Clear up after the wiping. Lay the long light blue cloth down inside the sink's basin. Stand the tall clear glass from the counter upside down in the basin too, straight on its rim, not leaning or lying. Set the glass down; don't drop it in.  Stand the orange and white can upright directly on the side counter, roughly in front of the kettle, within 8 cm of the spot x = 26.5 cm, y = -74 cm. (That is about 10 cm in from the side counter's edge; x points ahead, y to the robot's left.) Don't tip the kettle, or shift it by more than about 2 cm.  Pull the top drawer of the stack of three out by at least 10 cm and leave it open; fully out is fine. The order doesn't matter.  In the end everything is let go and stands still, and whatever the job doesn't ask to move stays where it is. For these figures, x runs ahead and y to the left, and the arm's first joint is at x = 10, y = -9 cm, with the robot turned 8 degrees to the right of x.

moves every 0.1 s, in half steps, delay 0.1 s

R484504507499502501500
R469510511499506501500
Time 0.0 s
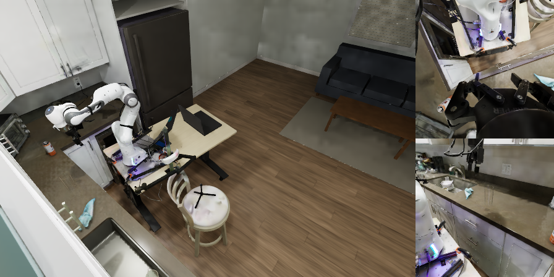C542 R266796563514597522549512414087e351730620

R435518526497512503500
R407528540497516506500
R376536551496520507500
R357540559496524507500
R348542563496524507500
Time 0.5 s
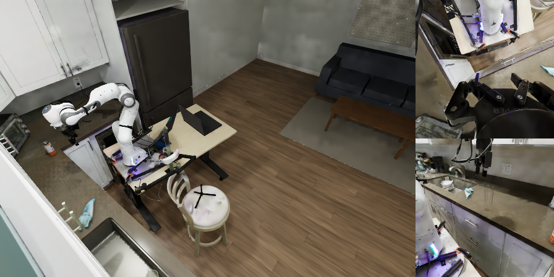C542 R254800568513598518540511409087e347728617

R342540563496524507500
R340540561496524507500
R338538562496522507500
R338538562497522506500
R336540563497522506500
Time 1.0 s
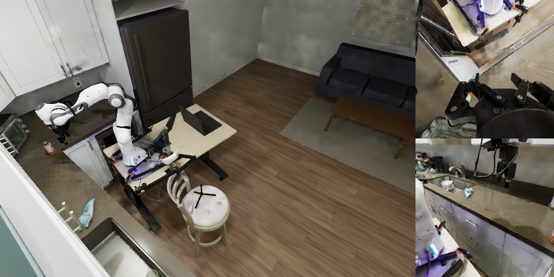C542 R227809580510599511523508403087e332725610

R335540562496524507500
R335542559494524506500
R335542556493524507500
R333542557493524507500
R333542557493524507500
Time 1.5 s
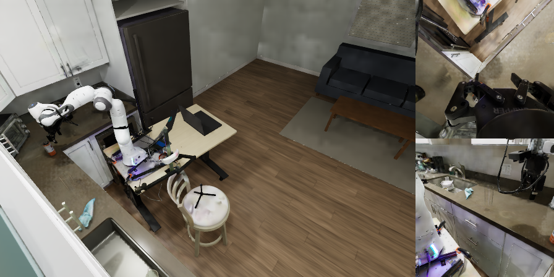C542 R199817591506600507506506400087e312726602

R332542559493524507500
R338540556494522506500
R343538553494520506500
R362534546496516504500
R380528539497514506500
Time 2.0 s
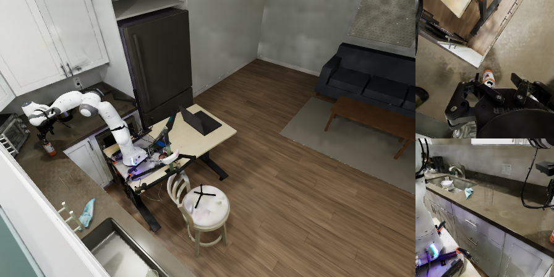C542 R173825602503600502489502401087e290734597

R407520529499510504500
R431512519497506503500
R456502510
R475496506
R489494503
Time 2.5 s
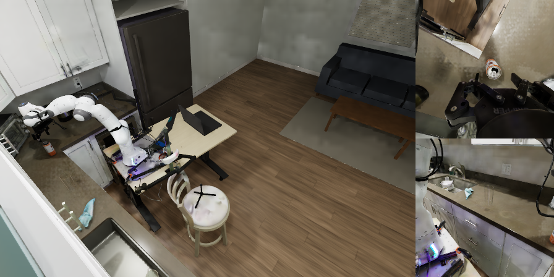C542 R159829606500600501483501402087e277742596

R496494501
R499496501
hold
hold
hold
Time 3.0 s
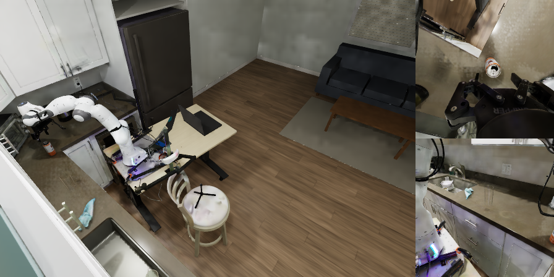C542 R158828606500600500482500402087e276743596

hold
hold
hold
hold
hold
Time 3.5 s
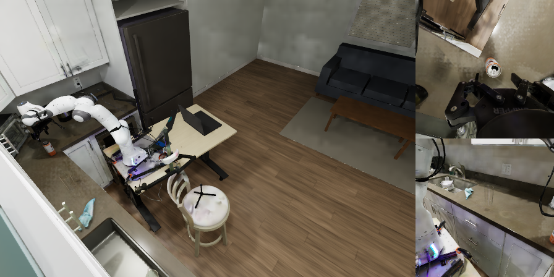C542 R158828607500600500483500401087e276743596

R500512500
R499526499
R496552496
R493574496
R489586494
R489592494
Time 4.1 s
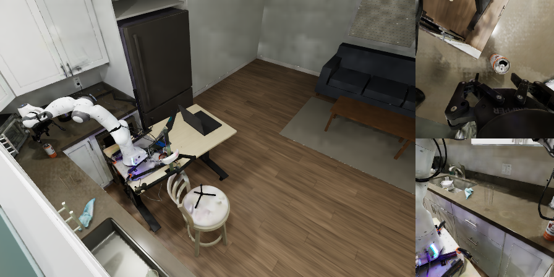C542 R157834606502600500483500402087e274745596

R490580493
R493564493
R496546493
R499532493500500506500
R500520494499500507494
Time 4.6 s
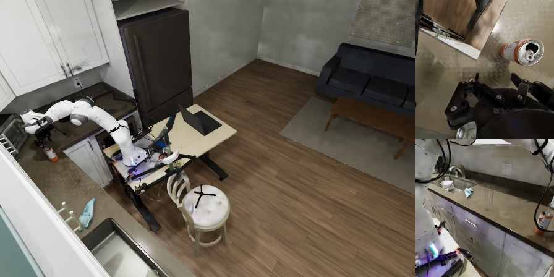C542 R156848606503600501483501402087e269749594

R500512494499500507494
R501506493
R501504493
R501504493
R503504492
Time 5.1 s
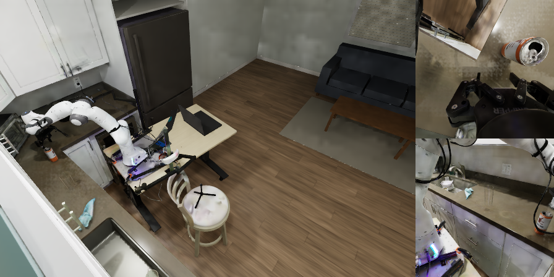C542 R155849606502600501483501402081e269749594

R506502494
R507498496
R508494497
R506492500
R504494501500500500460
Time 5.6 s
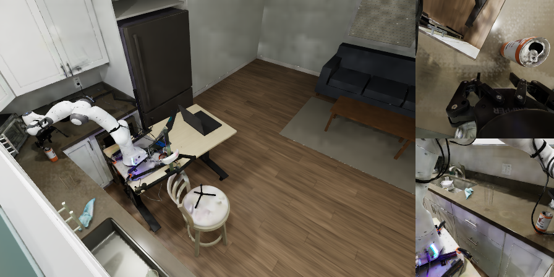C542 R156850605500600500483500401081e270749594

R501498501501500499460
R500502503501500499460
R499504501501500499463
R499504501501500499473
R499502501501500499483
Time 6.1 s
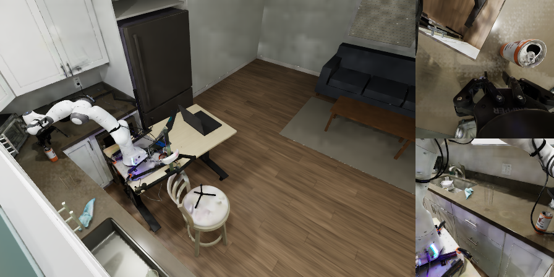C542 R156849605500600500483500402041e271748595

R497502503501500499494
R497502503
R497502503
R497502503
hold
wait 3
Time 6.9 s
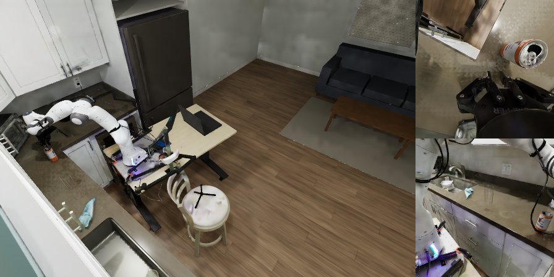C542 R156850606500600500483500401030e271748595

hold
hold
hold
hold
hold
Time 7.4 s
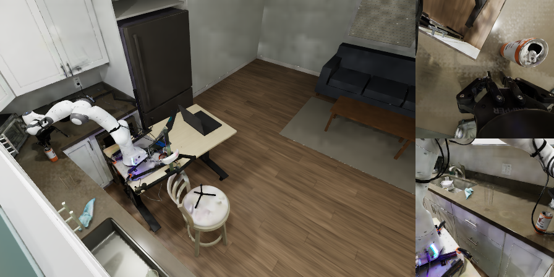C542 R156849606500600500483500401030e270748595

hold
hold
R501482499500500500540
R501464499500500500540
R501432499500500500540
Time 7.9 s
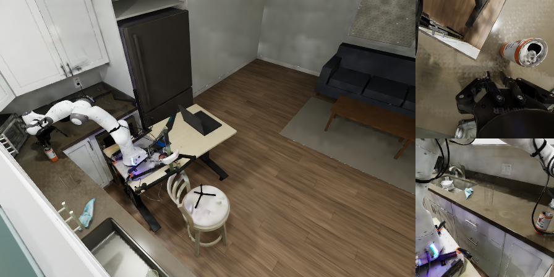C542 R156849606500600500483500401038e270748595

R504404499500502500540
R516398487500502500534
R527402473499502501524
R548432446499502501515
R565460421500502500505
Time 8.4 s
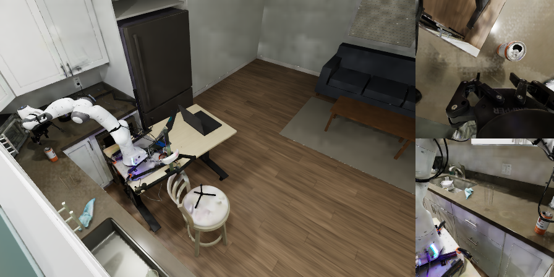C542 R156834604500600500484500401085e273745595

R575486411
R580500411
R570502432
R558502453
R538500476497504506500
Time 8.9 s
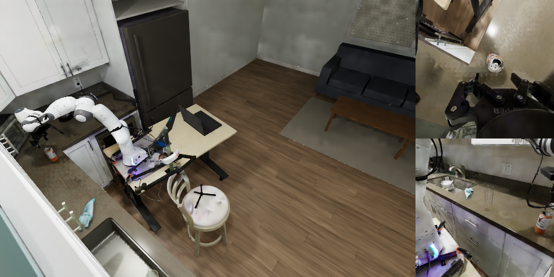C542 R165831590503600501484502401087e280740592

R525500489497504506500
R518500496497504506500
R514500494497502506500
R511500494499502507500
R511500494499502507500
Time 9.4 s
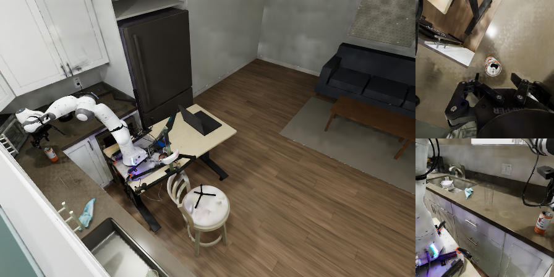C542 R167831588503600501483501401087e283738592

R513502496
R513502496
R510504499
R504504501
hold
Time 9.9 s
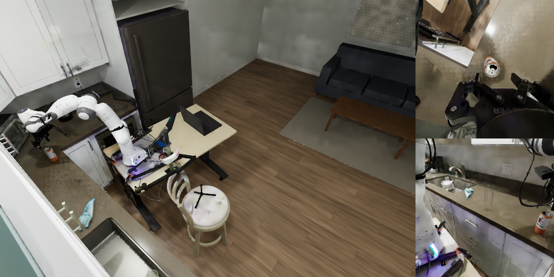C542 R169830587500600500483500402087e286736593

R497502503
R496500501
R496500501
R496500501
R496500501
R496500501
R496500501
R496500501
R496500501
R494500500
R496500499
R496500499
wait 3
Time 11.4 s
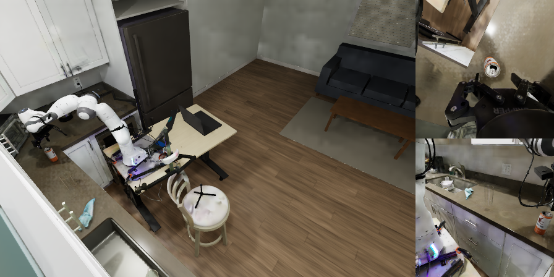C542 R169830587500600500483500402087e286736593

hold
hold
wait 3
R503516500
R503534500
R503564500
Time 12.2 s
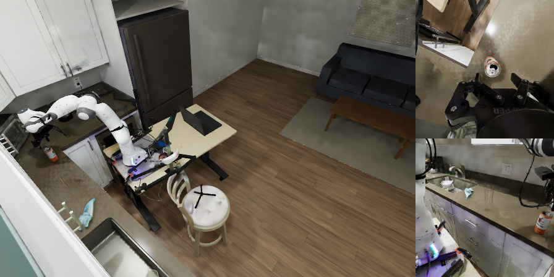C542 R169831587500600501483501402087e285737593

R503588500
R501592499
R503586497
R504564493
R504546490494500503500
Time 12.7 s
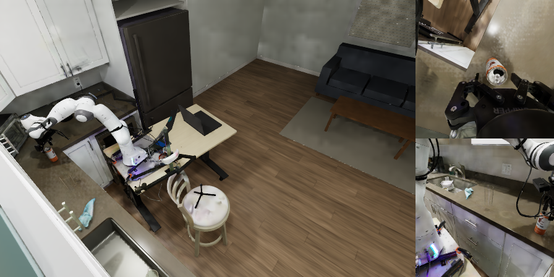C542 R168845589501600503482503402087e281740591

R506526489493498501495
R506512489493498501495
R506506489492498503495
R506502489493498504500
R506502489493498504500
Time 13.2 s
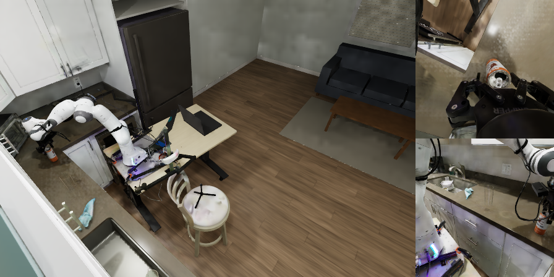C542 R168849589502600503482503402082e279741590

R507504490494498503500
R508502491493498501500
R508500494
R507496499
R506494503
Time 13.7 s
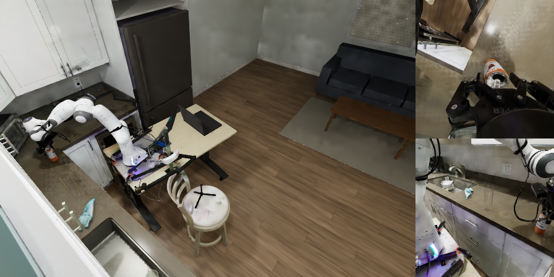C542 R168850587501600501482501402082e280741590

R504494501500498500460
R501496501500500500460
R500500500500500500460
R500502500501500499462
R499504501501500499471
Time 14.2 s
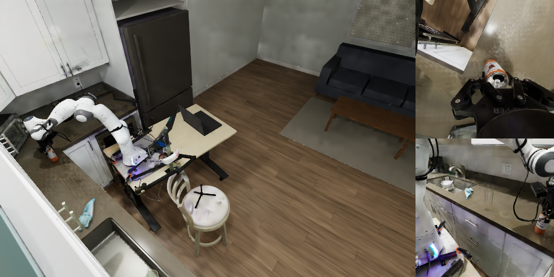C542 R169849587500600500483500402059e281740591

R499504501501500499471
R499504501501500499471
R499504501
R499504501
R499504501
R499504501
R499504501
R499504501
R499504501
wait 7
R499486501
R499470501
R501442516
R502414527
R505408561500504503490
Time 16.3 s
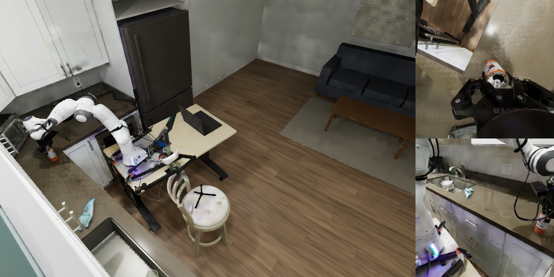C542 R169847588502600500483501401059e281740592

R509412590500506503490
R516436626500508503490
R519456648499508501490
R522472660499508501490
R523480661497508503490
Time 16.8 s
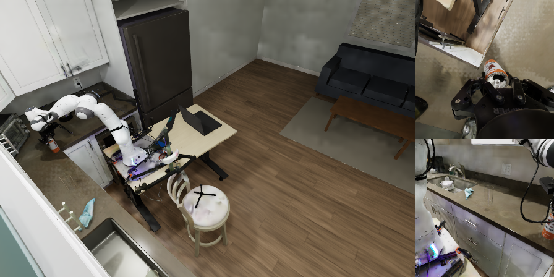C542 R169838608501600501478502402059e283738597

R525484657497508503490
R522484651497508503490
R519486648494508503490
R515488647494508503490
R508488648496508504490
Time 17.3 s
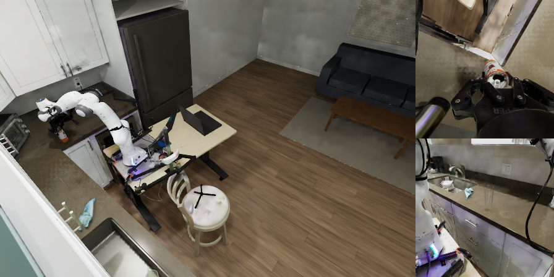C542 R174838640502600502473503404059e282738605

R503486650496508504490
R499486637496508504490
R496484626497506503490
R492490602497504503490
R488496581497504503490
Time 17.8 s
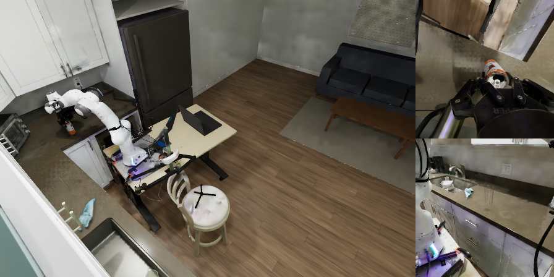C542 R177840668502600501467502406059e278741612

R486516548
R483534526
R484538510
R482534504
R480522503500500508490
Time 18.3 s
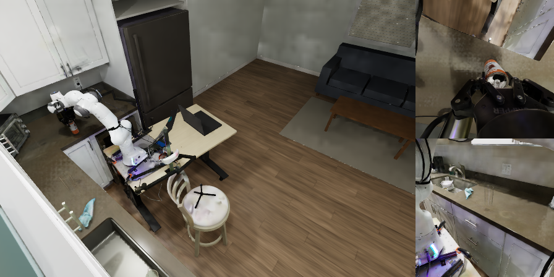C542 R178847676504600500466501406059e273746615

R480514503501500510490
R483508500500500508490
R486508500500500508490
R487508499499500507490
R487508499499500507490
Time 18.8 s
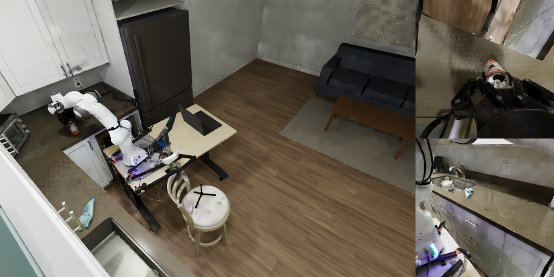C542 R177849676504600500466501406059e272747616

R489508500499500507490
R489508500499500507490
R487508499499500507490
R487508499499500507490
R494504500499500507490
R501500499499500507490
R501500499499500507529
R501500499499500507529
R501500499499500507529
R499498499500500508520
R499492499500500506510
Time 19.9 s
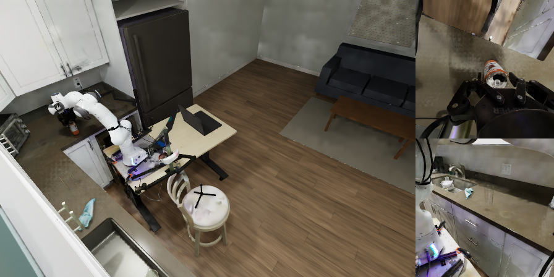C542 R178850677503600500466501406082e272747616

R500488497
R501486496
R501488496
R503492497
R503498497
